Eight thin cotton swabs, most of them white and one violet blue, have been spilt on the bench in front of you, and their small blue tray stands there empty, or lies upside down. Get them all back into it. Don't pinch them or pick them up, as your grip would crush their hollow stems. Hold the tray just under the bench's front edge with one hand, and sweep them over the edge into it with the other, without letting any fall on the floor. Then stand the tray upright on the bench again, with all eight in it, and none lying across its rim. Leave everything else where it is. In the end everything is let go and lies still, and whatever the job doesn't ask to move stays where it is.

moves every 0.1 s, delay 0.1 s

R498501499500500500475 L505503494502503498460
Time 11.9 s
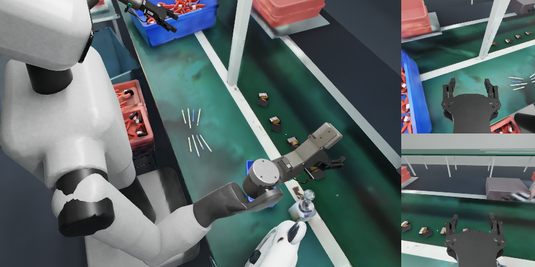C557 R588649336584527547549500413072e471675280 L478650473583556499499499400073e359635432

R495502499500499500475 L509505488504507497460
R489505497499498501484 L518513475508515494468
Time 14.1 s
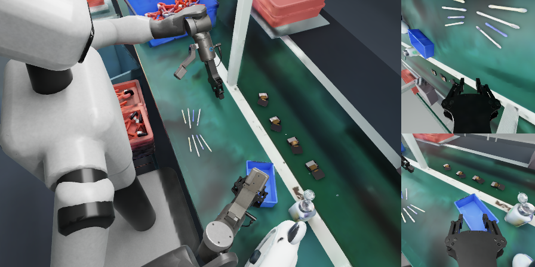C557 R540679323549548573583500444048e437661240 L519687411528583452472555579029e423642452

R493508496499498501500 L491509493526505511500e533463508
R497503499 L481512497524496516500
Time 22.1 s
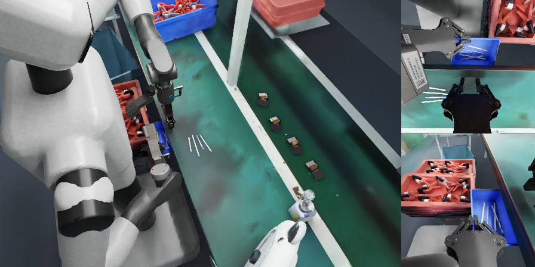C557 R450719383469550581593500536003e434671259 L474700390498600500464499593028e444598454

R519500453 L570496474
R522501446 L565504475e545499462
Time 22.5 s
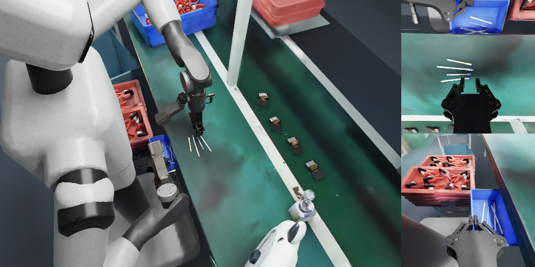C557 R456719367469549581593500536003e435666248 L497699381499600500464500593028e460597443

R511501473 L523517491
R505499488 L507515496
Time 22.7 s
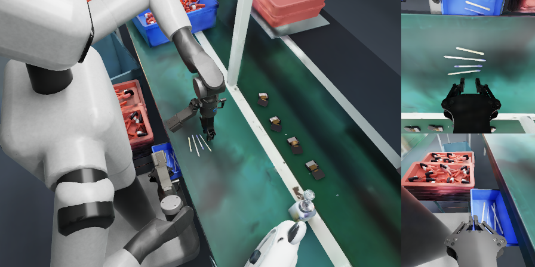C557 R459720358469550581594500535003e436663243 L507701378500600500464500593028e466598436

R502500495 L502510498
L500505499e503496496
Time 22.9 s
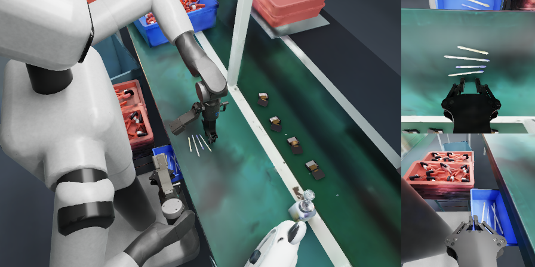C557 R461720356469550581594500535003e436662241 L508705377500600500464499593028e468600434

L501502499e502494496
hold
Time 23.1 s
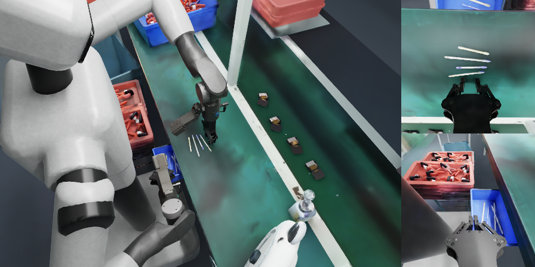C557 R461720356469550581594500535003e436661241 L508705377500600500464500593028e468599434

hold
hold
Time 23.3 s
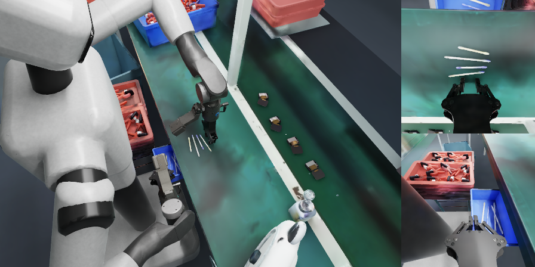C557 R460720355469550581594500535003e436661241 L508705377500600500464500593028e469599433

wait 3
L500500500
L500498500
L496498498
L491499495
L480500491
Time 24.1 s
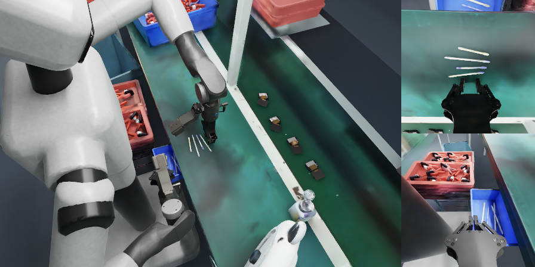C557 R460719355469550581593500535003e436661241 L507705376500600500464500593028e468598433

L472499488e498493501
L467499487e498493501
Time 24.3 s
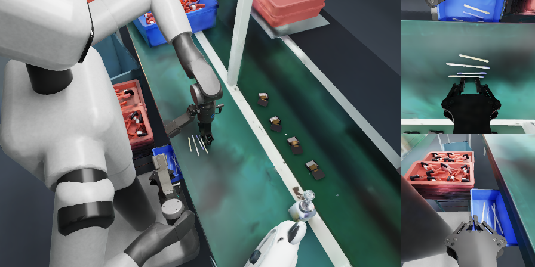C557 R460719355469550581593500535003e436661241 L503705374500600500464500593028e468598434

L467499487
L465499486
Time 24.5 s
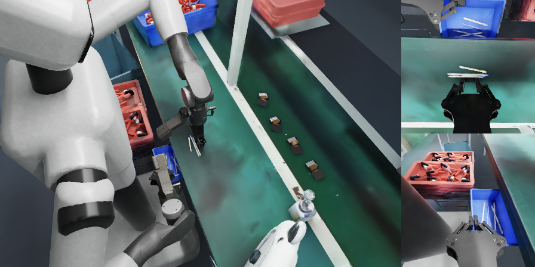C557 R460719355469550581593500535003e436661241 L497705372500600501464499593028e468597434

L465499485
L467499486499500501500
